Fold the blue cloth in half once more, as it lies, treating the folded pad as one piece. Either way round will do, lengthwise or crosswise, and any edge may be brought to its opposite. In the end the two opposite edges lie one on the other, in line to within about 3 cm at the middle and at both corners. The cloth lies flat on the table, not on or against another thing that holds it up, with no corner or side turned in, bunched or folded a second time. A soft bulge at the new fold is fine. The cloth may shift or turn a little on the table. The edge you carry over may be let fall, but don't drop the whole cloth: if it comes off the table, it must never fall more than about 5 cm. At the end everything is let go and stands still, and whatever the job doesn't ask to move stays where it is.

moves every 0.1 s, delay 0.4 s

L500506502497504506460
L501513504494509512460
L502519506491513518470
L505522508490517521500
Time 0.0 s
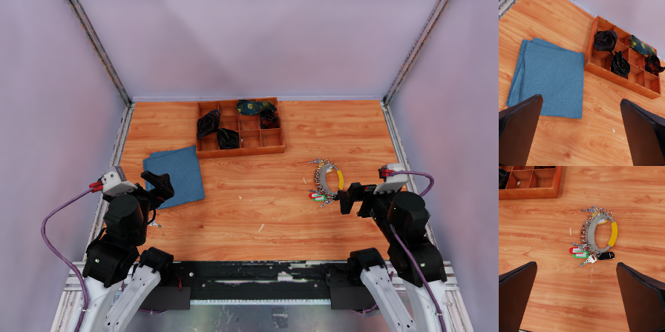C560 R572682335482535592598512515089 L430677339486523596588458523089

L510521508490521522500
L510519508491522522500
L508517507492521522500
L507516507492521522500
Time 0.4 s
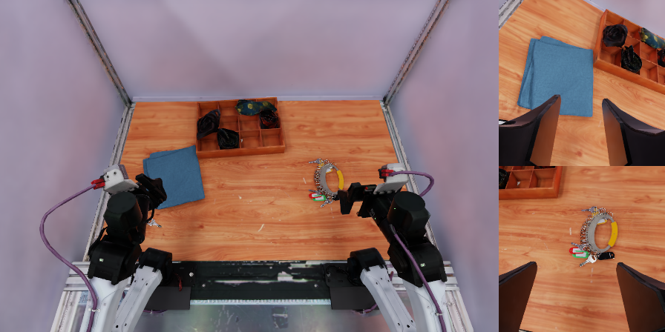C560 R572682335482535592598512515089 L429682341487529595593470522047

L506517508492520522500
L505518508492520523500
L503519507492519523500
L502518507493519523500
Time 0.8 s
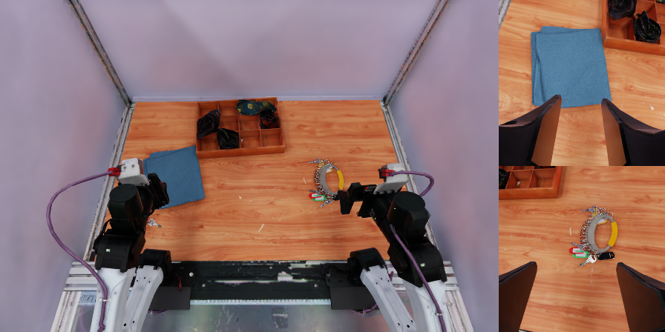C560 R572682335482535592598512515089 L430689343497539592599490508047

L502517506493519522500
L502517506493519522500
L502518506492519522500
L502519506492519522500
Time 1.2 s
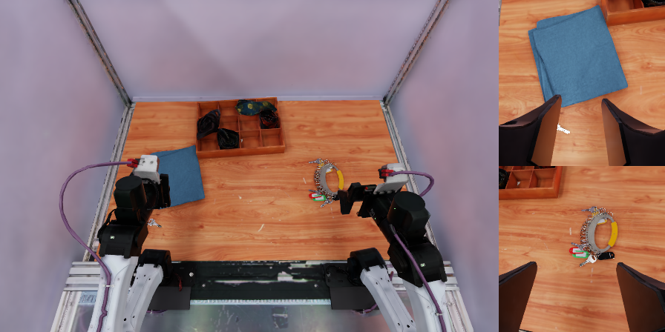C560 R572682335482535592598512515089 L431695345503549587599510491047

L503519506492519522500
L502519505492518523500
L500518505493518523500
L498518505493517523500
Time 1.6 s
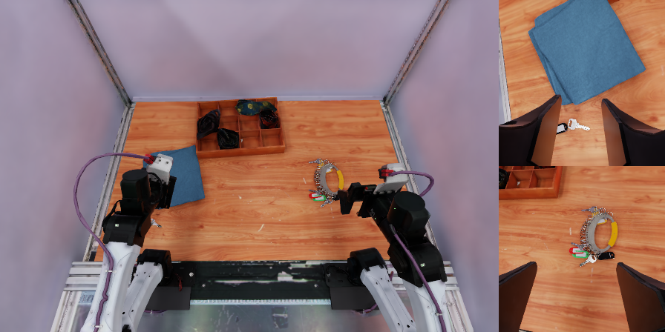C560 R572682335482535592598512515089 L431701346506559581593527474047

L496518505493516523500
L497517506493516523500
L497516506493517522500
L497516506494517522500
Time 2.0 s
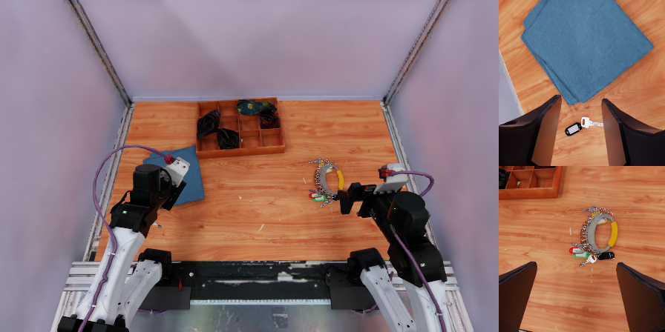C560 R572682335482535592598512515089 L433708348507568573582538457047

L496516506494517522500
L497516506494517522500
L498508506497512516500
L498507506498511515500
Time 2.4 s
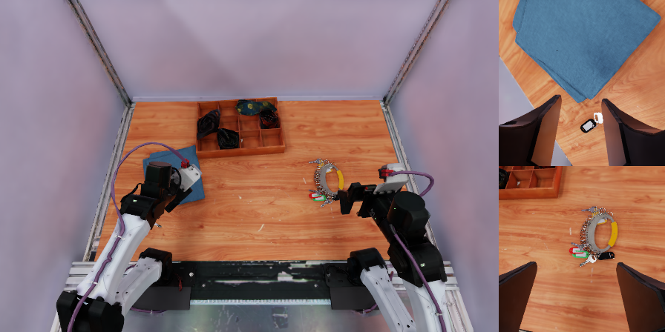C560 R572682335482535592598512515089 L432716348502578562562547438047

L497506506499510513500
L498508505498510513500
L498506504499508510500
L499504504499507509500
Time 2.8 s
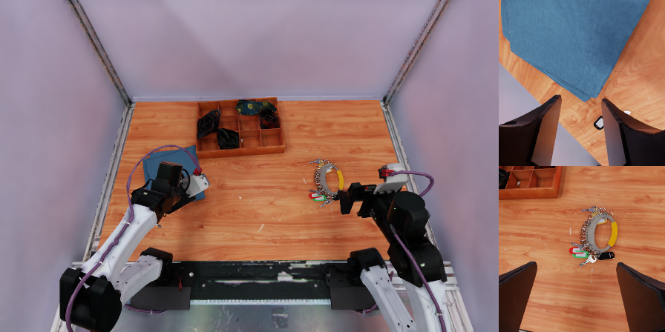C560 R572682335482535592598512515089 L432721348497584555544550426047

L499503504499507509500
L499505504498508510500
L499507503498508511500
L498505503499507509500
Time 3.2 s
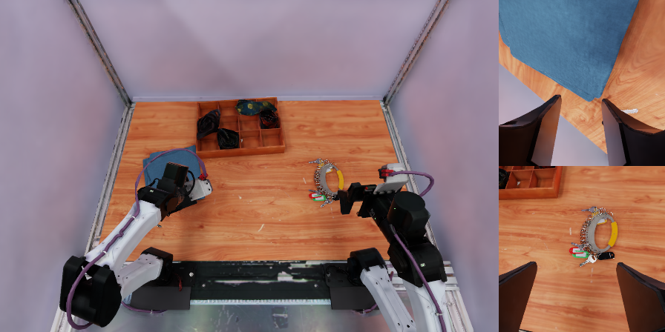C560 R572682335482535592598512515089 L432724349493585552533551421047

L498502503500505506500
L498498503501503504500
L499497503502502502500
L499497503
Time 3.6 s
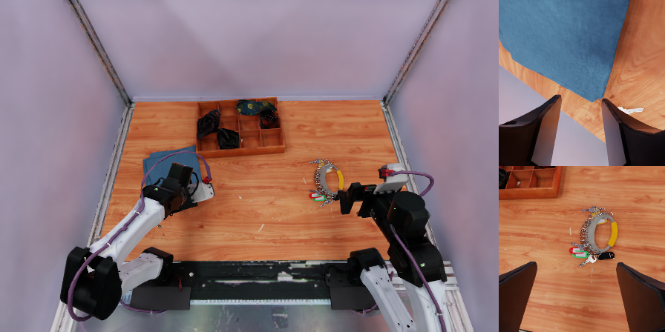C560 R572682335482535592598512515089 L432727349489587549523550416047

L499498503
L499498502
hold
hold
